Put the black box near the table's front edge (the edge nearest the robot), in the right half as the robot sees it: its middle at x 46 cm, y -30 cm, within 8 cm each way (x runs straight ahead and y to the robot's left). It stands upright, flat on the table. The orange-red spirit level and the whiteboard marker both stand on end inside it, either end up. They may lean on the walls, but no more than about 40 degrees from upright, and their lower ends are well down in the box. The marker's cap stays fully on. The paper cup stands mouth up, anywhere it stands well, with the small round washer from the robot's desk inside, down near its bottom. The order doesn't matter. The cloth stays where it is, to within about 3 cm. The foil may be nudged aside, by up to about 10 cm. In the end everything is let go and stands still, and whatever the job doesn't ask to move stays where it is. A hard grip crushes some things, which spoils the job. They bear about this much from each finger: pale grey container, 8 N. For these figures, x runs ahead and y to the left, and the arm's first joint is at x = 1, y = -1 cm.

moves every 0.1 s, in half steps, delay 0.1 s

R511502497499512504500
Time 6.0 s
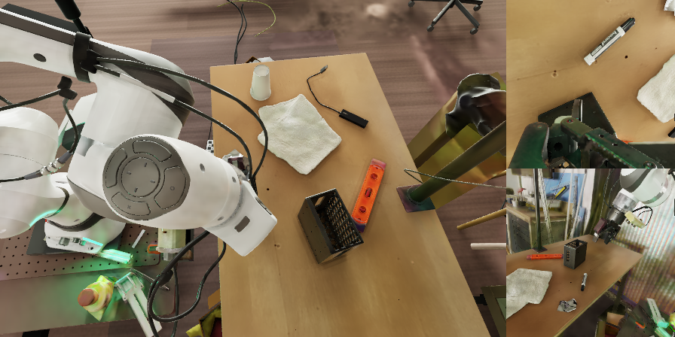C562 R502630301524593529498470595087e374533303

R526502495499524507500
R547504491496544516500
R568504484493558518500
R581504477490566524500
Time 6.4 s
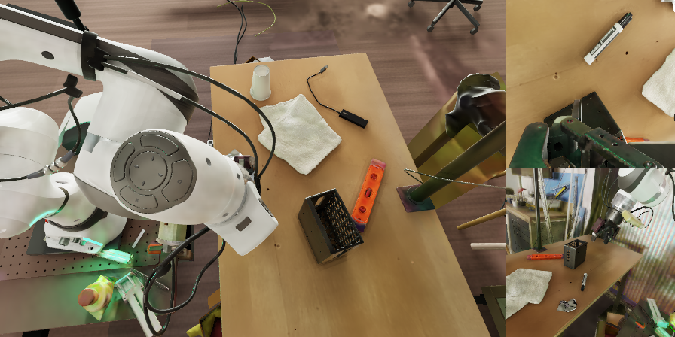C562 R504631301524593527510470595087e377532304

R588508473488572525500
R591510470490574527500
R591510470490574527500
R591510470491574528500
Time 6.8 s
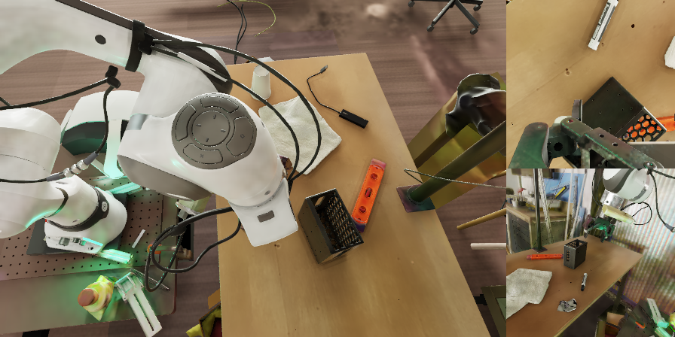C562 R515631300521596516545476586087e389531307

R588508470491574528500
R587506471493576530500
R585506473493576530500
R578504474494570528500
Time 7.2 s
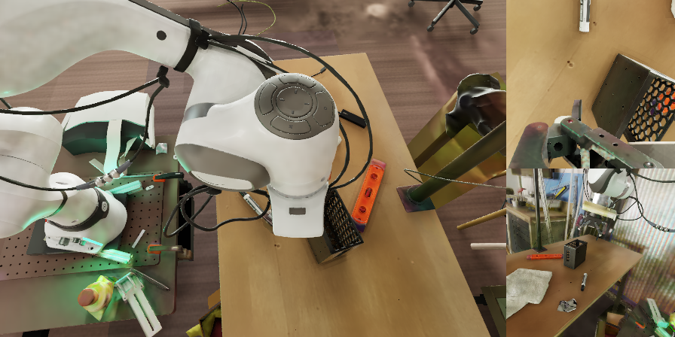C562 R526633297514599507575485564087e404532308

R571504475493562527500
R558502479494548523500
R547500482494538517500
R531498486496524513500
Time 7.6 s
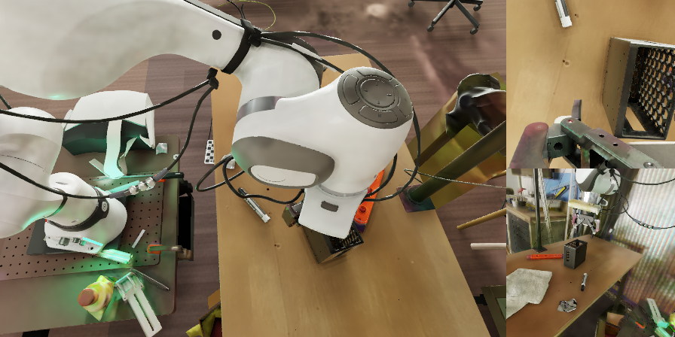C562 R535634295504600502591495540087e417535308

R516496490497516508500
R506494492499508507500
R500492492497506506500
R499492493497504506500
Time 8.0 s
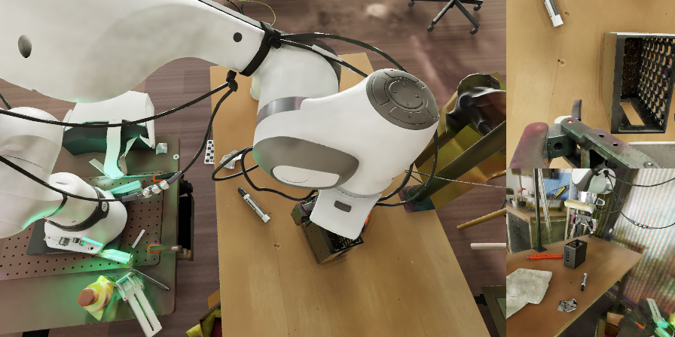C562 R538634294502600501594497534087e422537308

R497494494497504506500
R499496496
hold
hold
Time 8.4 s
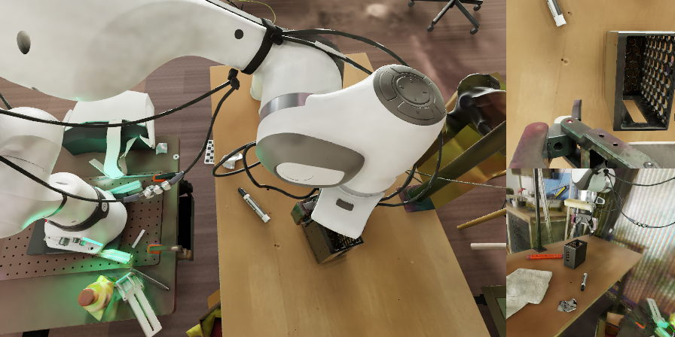C562 R538633294500600500595500532087e422537308

hold
hold
hold
hold
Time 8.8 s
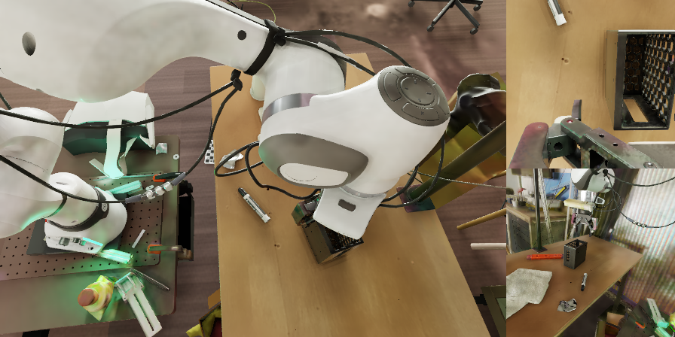C562 R538634294500600500595500532087e423537308

hold
R513508504500500500460
R528516509500500500460
R535546510500500500460
R539574512500500500470
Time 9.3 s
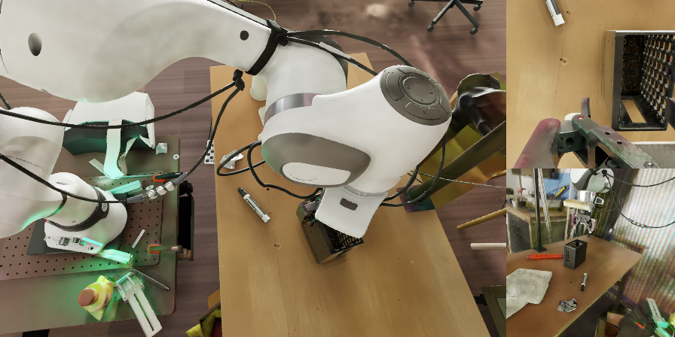C562 R540635294499600500595501532064e425538308

R531594509501500499480
R527604504500500497489
R518588504
R513570504
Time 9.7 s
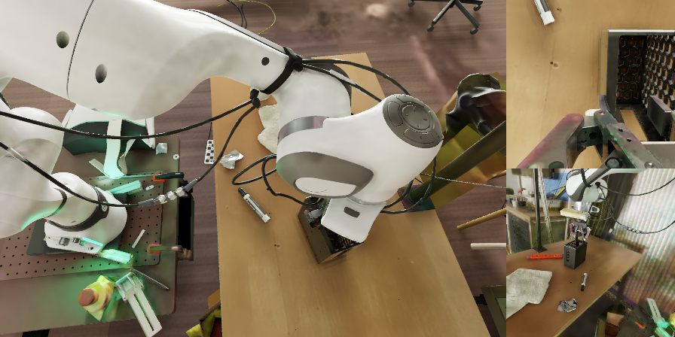C562 R542647295497600499595503532044e431541308

R507546507501500493500
R504528507501502493500
R501514507501502493500
R501506507503500494500
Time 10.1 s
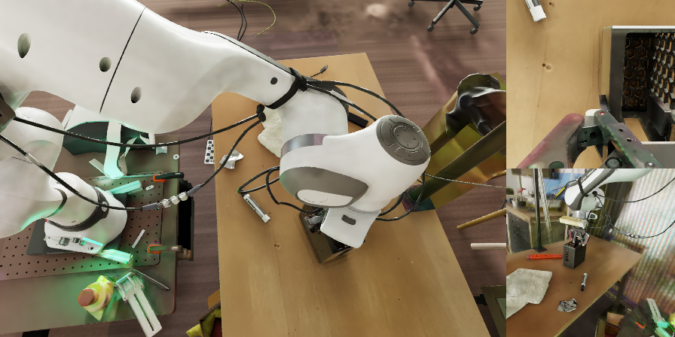C562 R544654295497600499595503532043e435544308

R501504507503500494500
R501504507503500494500
R501504507503500494460
R501504507503500494460
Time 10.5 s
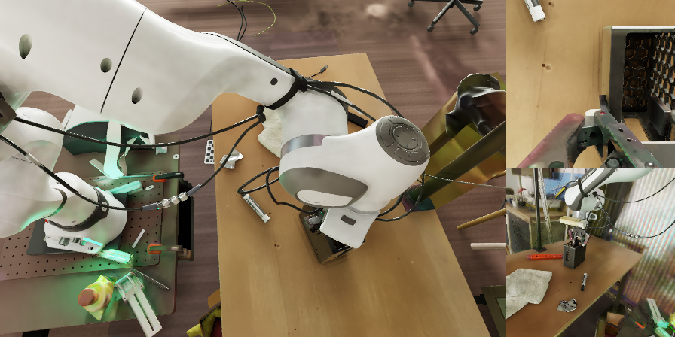C562 R544654295497600499595503532042e435544308

R500504508503500494460
R499502507503500494470
R497500506501500496480
R496496504501498499488
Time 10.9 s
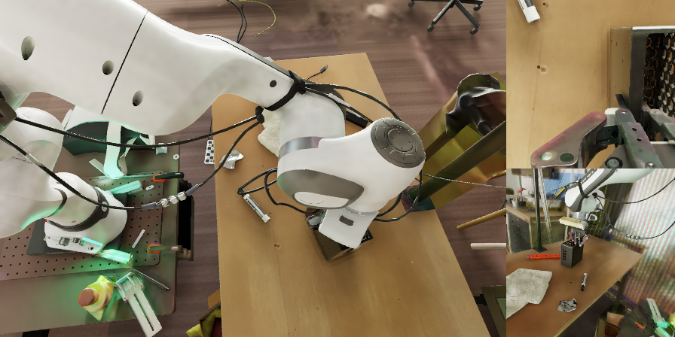C562 R544655295499600500595501531012e435544308

R494496503500498500488
R494496503500498500488
R494496500
R496496499
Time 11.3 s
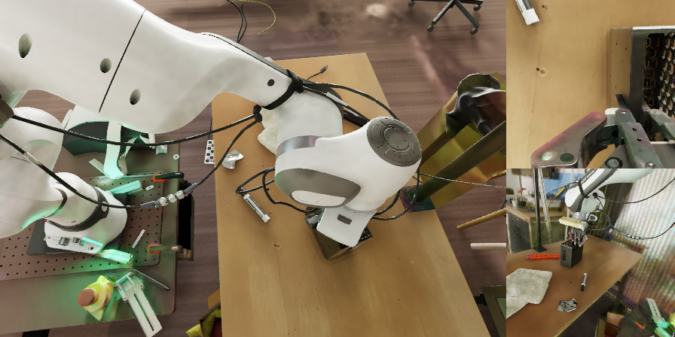C562 R544655296500600500595500532012e434543308

R497496497
R499496496
R501496496
R503496497
